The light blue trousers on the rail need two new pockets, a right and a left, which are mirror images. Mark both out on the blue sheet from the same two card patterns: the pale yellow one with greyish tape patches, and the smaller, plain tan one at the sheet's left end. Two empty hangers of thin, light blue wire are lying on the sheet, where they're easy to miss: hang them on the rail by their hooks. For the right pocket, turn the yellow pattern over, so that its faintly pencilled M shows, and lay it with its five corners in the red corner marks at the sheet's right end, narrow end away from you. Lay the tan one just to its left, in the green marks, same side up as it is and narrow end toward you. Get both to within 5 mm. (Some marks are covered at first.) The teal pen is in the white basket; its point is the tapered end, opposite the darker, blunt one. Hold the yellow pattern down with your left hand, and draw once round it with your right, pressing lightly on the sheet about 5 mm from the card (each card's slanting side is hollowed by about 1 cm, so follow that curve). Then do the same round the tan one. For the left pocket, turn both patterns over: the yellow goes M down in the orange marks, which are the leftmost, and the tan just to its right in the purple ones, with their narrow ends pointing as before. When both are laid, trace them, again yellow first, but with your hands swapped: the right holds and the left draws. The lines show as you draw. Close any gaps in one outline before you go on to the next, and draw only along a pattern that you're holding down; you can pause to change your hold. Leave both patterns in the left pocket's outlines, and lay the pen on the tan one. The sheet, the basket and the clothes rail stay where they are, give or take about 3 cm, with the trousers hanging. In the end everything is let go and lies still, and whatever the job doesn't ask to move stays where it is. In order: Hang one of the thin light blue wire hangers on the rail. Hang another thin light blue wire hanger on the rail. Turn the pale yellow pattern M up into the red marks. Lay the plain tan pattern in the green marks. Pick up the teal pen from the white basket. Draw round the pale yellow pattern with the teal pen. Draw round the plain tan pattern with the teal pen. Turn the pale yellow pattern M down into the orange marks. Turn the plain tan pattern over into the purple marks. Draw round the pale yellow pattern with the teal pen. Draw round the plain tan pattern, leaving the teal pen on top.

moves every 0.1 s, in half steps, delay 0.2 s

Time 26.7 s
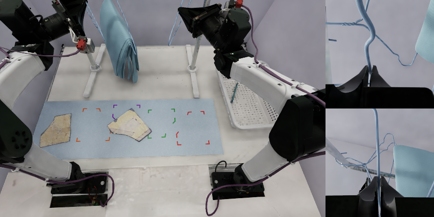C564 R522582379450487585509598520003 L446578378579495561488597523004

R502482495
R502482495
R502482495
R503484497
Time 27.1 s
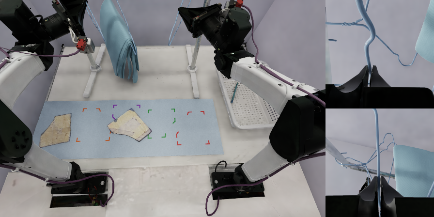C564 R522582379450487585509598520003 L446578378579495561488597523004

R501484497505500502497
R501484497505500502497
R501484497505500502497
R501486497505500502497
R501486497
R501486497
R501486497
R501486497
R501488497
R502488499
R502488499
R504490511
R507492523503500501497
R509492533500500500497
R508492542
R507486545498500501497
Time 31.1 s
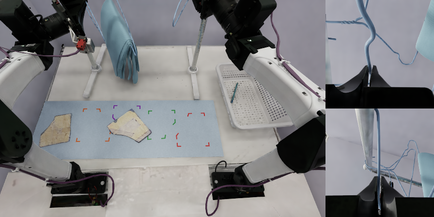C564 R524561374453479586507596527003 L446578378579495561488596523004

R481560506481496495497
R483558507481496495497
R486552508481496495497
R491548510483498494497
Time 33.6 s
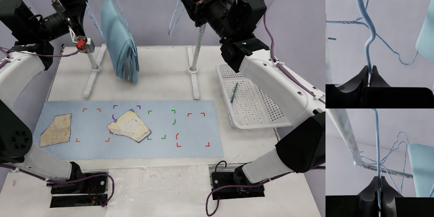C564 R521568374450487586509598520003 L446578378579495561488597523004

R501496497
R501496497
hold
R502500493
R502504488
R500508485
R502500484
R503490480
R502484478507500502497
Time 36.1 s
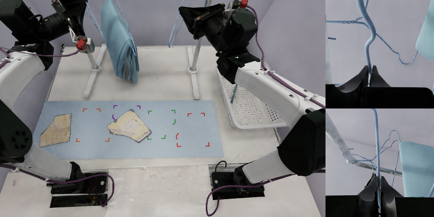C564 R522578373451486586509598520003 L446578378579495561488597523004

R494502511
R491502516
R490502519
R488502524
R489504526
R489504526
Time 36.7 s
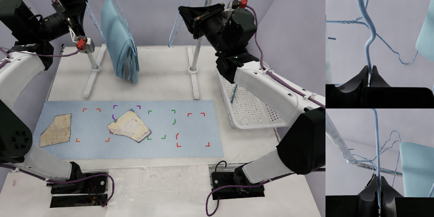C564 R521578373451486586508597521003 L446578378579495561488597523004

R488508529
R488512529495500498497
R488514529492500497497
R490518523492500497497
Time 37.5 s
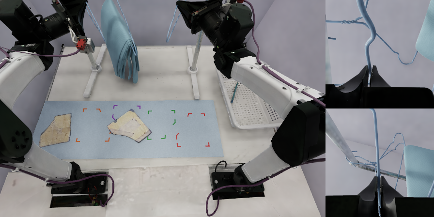C564 R520576377450482585507597524003 L446578378579495561488597523004

R493522516490500496497
R495524515490500496497
R496524512490502496497
R498524507490502497497
R498524505490502497497
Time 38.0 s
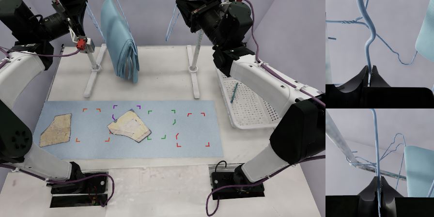C564 R519575378450482585507597524003 L446578378579495561488597523004

R500524504492502497497
R500524506492502497497
R502522506492502497497
R500522506493502498497
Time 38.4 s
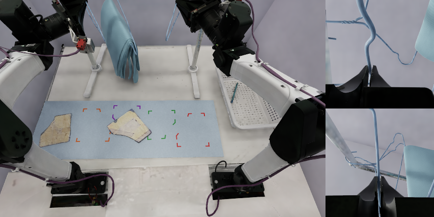C564 R519575378450483585508597524003 L446578378579495561488597523004

R500520504493502498497
R500518504495502498497
R501518504
R501516504
R501514504
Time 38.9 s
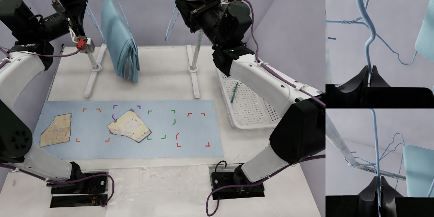C564 R519576378450484585508597523003 L446578378579495561488597523004

R501514504
R501514504
R501512504
R501512504
R501512502
R501512502
R502514493
R501516487
R500514485
R503498480
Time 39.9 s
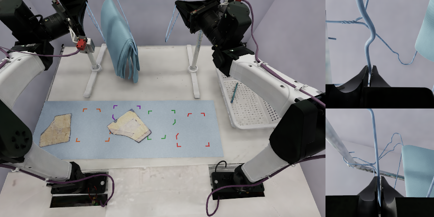C564 R519578378450486586509597521004 L446578378579495561488597523004

R503486475508498503496
R503486469508498503496
R502484467508498503496
R498484462505496502496
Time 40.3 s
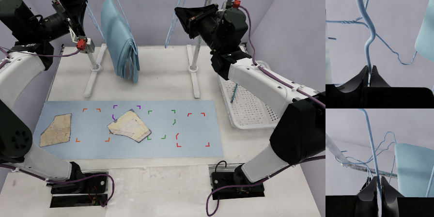C564 R519582378451487586510598520005 L446578378579495561488597523004

R496482467505496502496
R495482470505494502496
R494482474504492500496
R492482475504492500496
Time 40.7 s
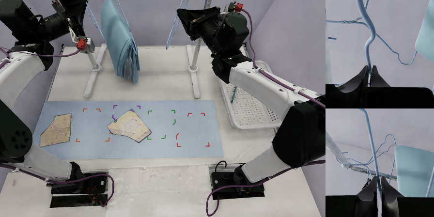C564 R521582376454486588509597521005 L446578378579495561488597523004

R492482475503492501496
R492482473503492501496
R492482475503492501496
R492482475503492501496
R492482475503492501496
R492470473503492501496 L502500495
R492458475503492501496 L506500489
R492458475503492501540 L504500490500500500537
R492460475504492500540 L503498490500500500537
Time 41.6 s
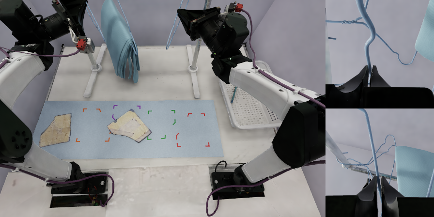C564 R521582376454486588509597521005 L446578378579495561488597523004

R491456471507490502540 L501494491500498500532
R489420468523488508509 L501490491
R489400466532488511500 L501490491
R489390466535488512500 L501486491
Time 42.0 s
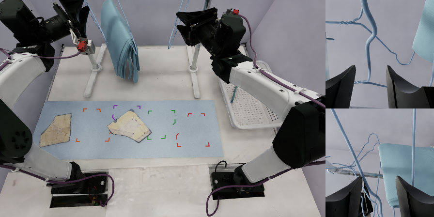C564 R521591377455501589514599506047 L446579378579495561488597523040

R490390470537490511500 L499486492
R493392471535490512500 L500490496
R511394461535494512500 L483500490
R528402450533496513500 L467506483
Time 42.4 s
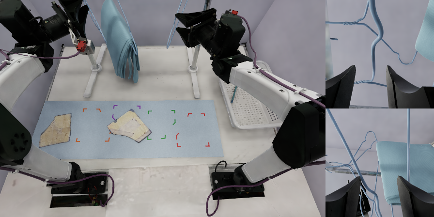C564 R521591376453502588514599506049 L446578377579494562488596524040

R545418446528498510500 L453510473
R552450447520500507500 L446504466
R566474459515502505500 L453498447
R572488465510502504500 L465496432500508500500
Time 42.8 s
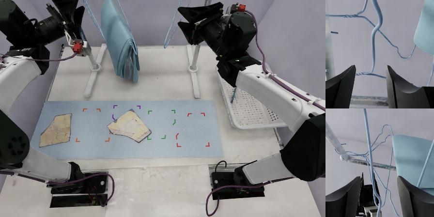C564 R521582370450492586511598515049 L443578375577495563488596523040

R565492474512502502500 L480498416499508498500
R557488482513502499500 L491496407497506497500
R538490492518504491500 L496510435486498486500
R523498499519504484500 L496522467476490477500
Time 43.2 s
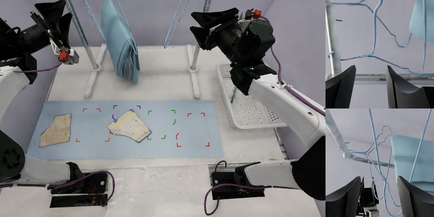C564 R532582364451491587511598516049 L434579365576495565488597522040

R515502505522506479500 L494536496466484468500
R514504509521506477500 L490552513457476463500
R518506512521508477470 L493554514454472460520
R519508516521510477470 L502552510453472458520
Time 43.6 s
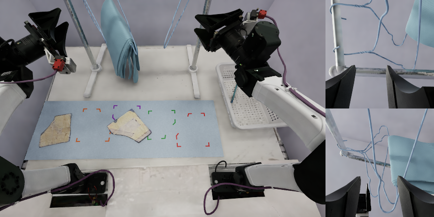C564 R534583363450492586517597519049 L433580357572494569495599514040

R520512518518510476470 L501554504453470458540
R519516520518510476490 L499560503453470458533
R520518522518510476494 L497568499453468456525
R520522524516510474500 L497570497453468456506
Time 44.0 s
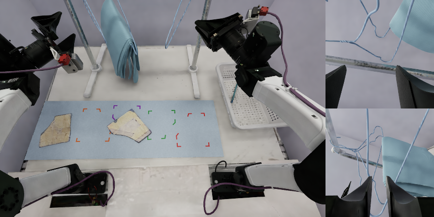C564 R535584364450492586527593525015 L434585357562497578511599496075

R521526526516510474500 L500572494453468456500
R522528528514510475500 L501568491455466457500
R520532529513510473500 L501570487455466457500
R519536531513510473500 L502572482455466457500
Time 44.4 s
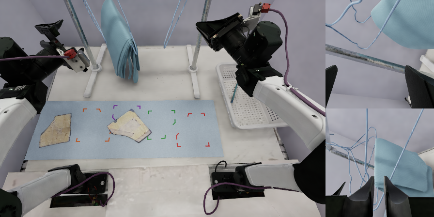C564 R536585364451492587537588529012 L435593355550503587530593479090

R519538531511510474500 L503572480455466457500
R521540532511510474500 L505574479458464459500
R521538532511512474500 L506570478460466460500
R521536531510510477500 L505566479464468465500
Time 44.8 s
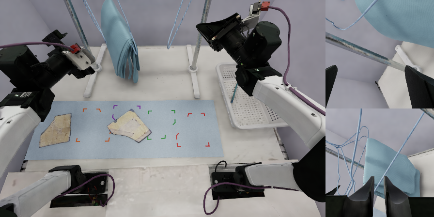C564 R537587365451493587546582533012 L436601351537512592550581469090

R520534529509510479500 L503556481469472469500
R517530526507508484500 L503540490478480477500
R518528525506508487500 L503532492482484481500
R517526526504508490500 L506528493485488484500
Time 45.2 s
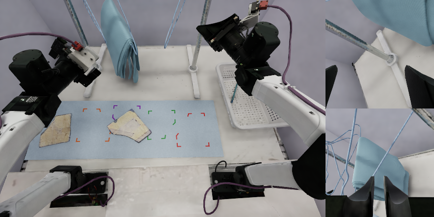C564 R538589367452494587554577535012 L437608348527521594565568466090

R517528526504508490500 L510526494487490484500
R517528526503508490500 L512524493488492485500
R517526526503508490500 L510524494490492485500
R518526525504508490500 L513524495490492487500
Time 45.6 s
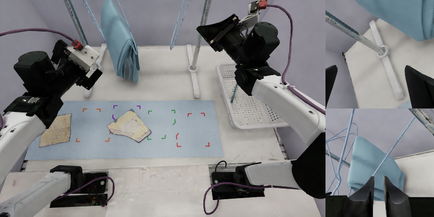C564 R539590367452494587557573536012 L437612346521527594572560466090

R518526525503508490500 L511520496491492488500
R516524524502508493500 L513514499494496490500
R515522522502508495500 L510508503497498493500
R515522522500508496500 L509502505
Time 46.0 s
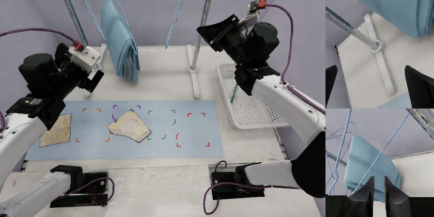C564 R539591367452495588560571537012 L437615344519531593576555467090

R515522522501508497500 L509502505
R514518520501508497500 L510502504
R512508515504506499500 L510502504
R507496506504504500500 L509500505
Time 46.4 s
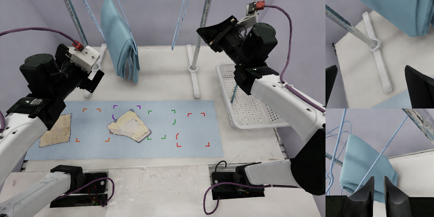C564 R540593369453497588561570535012 L437616344518531593578553467090

R503490501 L504500505
R500492500 L500500506
L500500506
L500498504
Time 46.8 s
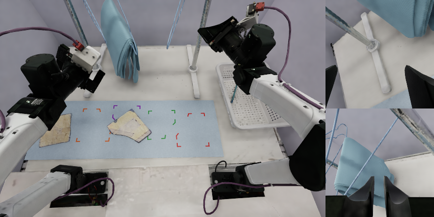C564 R541594370455496589563570535012 L438616344519532593578552467090

L501496504
R497502499 L501494502
hold
hold
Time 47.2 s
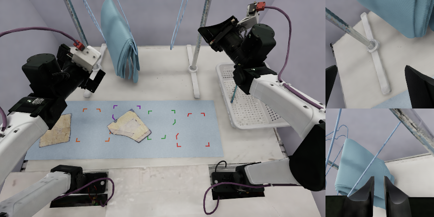C564 R541593371455495589563569535012 L438616345519531593578553467090

hold
hold
hold
hold
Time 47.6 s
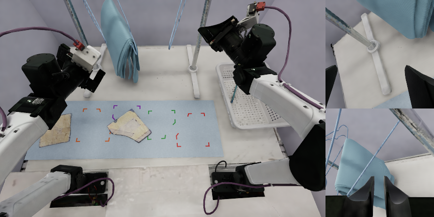C564 R541593371455495589563569535012 L438616345519531593578553467090

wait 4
R502512506502500493500 L506518489490492491500
R505522513503502486500 L511536478480482482500
R508526514505502481500 L517554467471472475500
R511528517506504476500 L514568458463464472500
R512522515509504475500 L508574454460458471500
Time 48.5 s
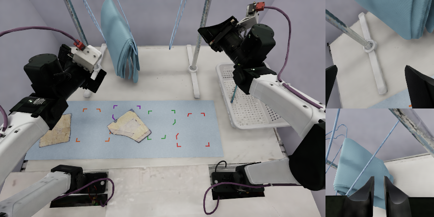C564 R541595371455496589564568535012 L440617344519533593581548467090

R514518514511504474500 L502576452458454469500
R517518515510506472500 L504578451459452471500
R517520517510506472500 L508576450459452471500
R519518516510506472500 L511570451459452473500
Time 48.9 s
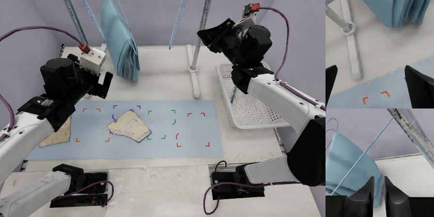C564 R542598372455498589570561537012 L445626339512545588591531472090

R520520518510506472500 L511564453462450474500
R522518517510508470500 L514558454463448476500
R523518519510508470500 L518550454465448477500
R523518519510508470500 L520546453465446477500
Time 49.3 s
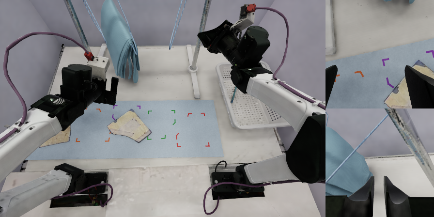C564 R543600374456499590576553538012 L448636333505559580597515482090

R523520519510508470500 L521546451466446479500
R523520519510508470500 L525544449467444481500
R523518519510508470500 L529544448467444481500
R524518518510508470500 L533542446467444483500
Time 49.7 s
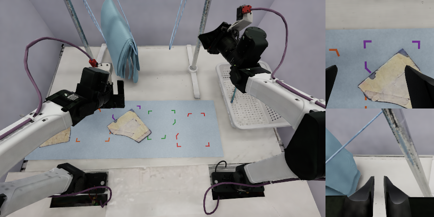C564 R544603375457501590582542539012 L454645327499572569600501500090

R524516518509506468500 L533538446467444483500
R524518518509506468500 L534536444466444485500
R525518520509506468500 L537534442467444487500
R523516521510506470500 L541532441465444488500
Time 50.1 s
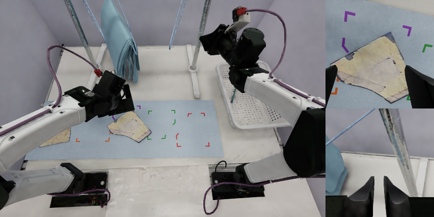C564 R546606377459503591587530539012 L462652320495583555597491522090

R523514519510506470500 L543532436465446488500
R520512518509506473500 L544528433463444489500
R519510516508506477500 L544524431464444491500
R520510518508506476500 L543522429464444495500
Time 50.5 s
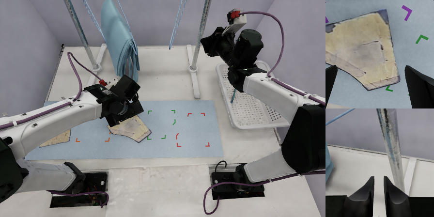C564 R548610379460506591591516539012 L471659312492592538587488547090

R520510518508506476500 L537520430464446497500
R517506517507506480500 L520512443471456503500
R514498514506504487500 L510518455476470505500
R513494510505504491500 L504520466482482509500
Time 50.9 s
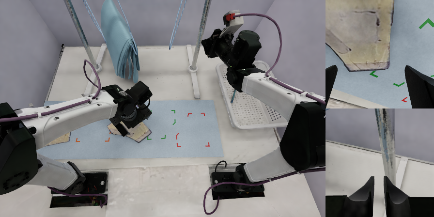C564 R549612380461508592592507538012 L480663306492597524575490565090

R510490509504502494500 L502520471487490510500
R510490509505502496500 L495522476489494511500
R509490507505502496500 L492518484493496509500
R507490508 L487518488493498509500
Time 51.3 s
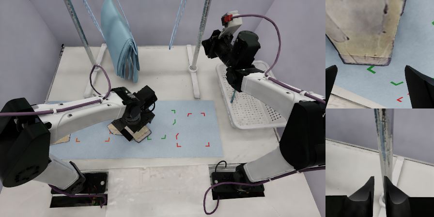C564 R550614380462509592593503538012 L484667301491598515567495574090

R505488507 L484522487495498509500
R502488506 L481524486494500511500
R500486504 L478526483494498511500
R499486503 L476530482492500512500
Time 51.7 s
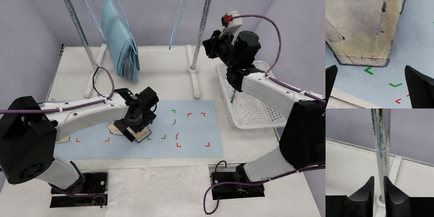C564 R551614381463509592593501537012 L485669301492599515566494575090

R499490503 L474524478492500512500
R500494500 L475518480492500512500
L475512480492500512500
L475510480493500514500
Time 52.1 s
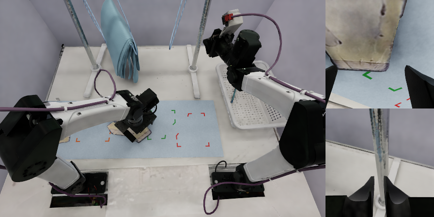C564 R551613381463508593593500537012 L486671302492599515566494575090

L472510479493500514500
L472510479493500514500
L476510482494500513500
L476508484494500511500
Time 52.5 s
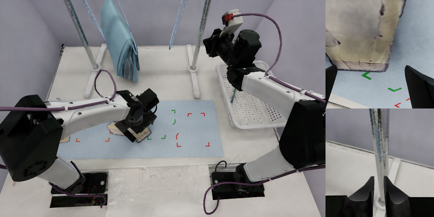C564 R551613381463508593593500537012 L486671302492599515566494575090

L482504488497500510500
L487500494498500507500
L491498499
L497498503
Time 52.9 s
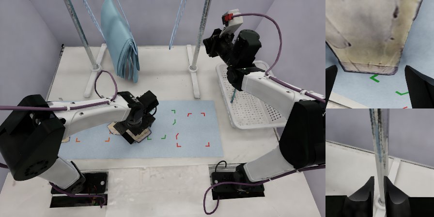C564 R551613381463508593593500537012 L483673299488599512566499575090

L501498504
L502498506
L504498505
L504498505
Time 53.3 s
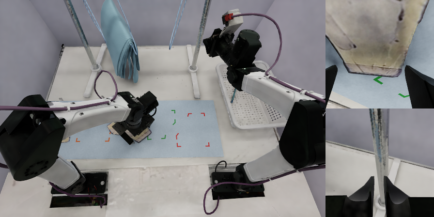C564 R551612381463508593593500537012 L482673299486598512566501575090

L504498505
L504498505
L504498505
L503498503
L503498503
L503498503
L503498503
L503498503
L503498503
R494500517 L503498503
R491500536 L503498503
R485498549 L503498503
R483506554 L503498503
R483514543 L503498503
R482516537494500500500 L503498503
R482518531493500498500
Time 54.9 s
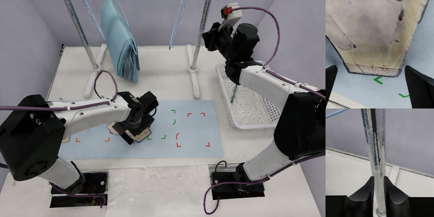C564 R550610388463505593593500537012 L482673299486598512566501575090

R482520531493502498500
R480520531493502498500
R481522533493502498500
R482524524491500499500
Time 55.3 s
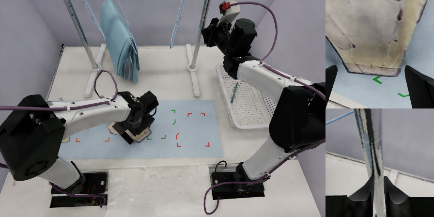C564 R550609393464504593593500536012 L482673299486598512566500575090

R482526516491500499500
R493528477491500499500
R503530447491500499500
R503532447491500499500
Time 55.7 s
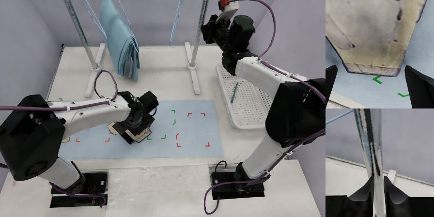C564 R549609396465504593593499535012 L483673299486598512566500575090

R508516428
R511484420
R509482430
R483478429509488505500
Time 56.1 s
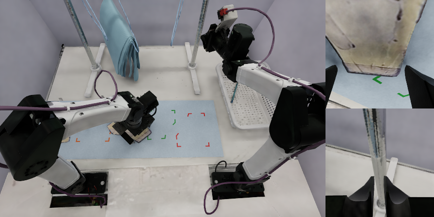C564 R551615389465510593594501535012 L483673299486598512566500575090

R460478432514480507500
R442496418513472510500
R444496430511472511500
R438490425511470513500
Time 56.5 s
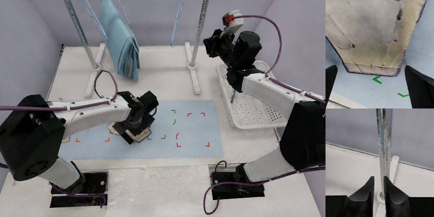C564 R551612381464506593593500536012 L483673299486598512566500575090

R436490420512468515500
R434502404511464513500
R444500423509470512500
R446498423509470512500
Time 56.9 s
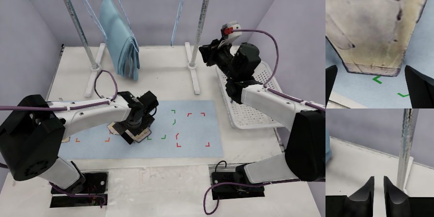C564 R545614370452500588588502547012 L483673299486598512566500575090

R446500418509472512500
R442510402507468512500
R449506421506474510500
R455512423504476509500
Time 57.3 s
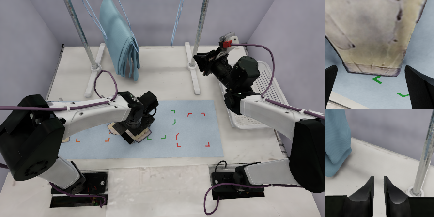C564 R539615360443494582582503557012 L483673299486598512566500575090

R459524424498478507500
R457540414493478505500
R462534427493480505500
R465520432498480505500
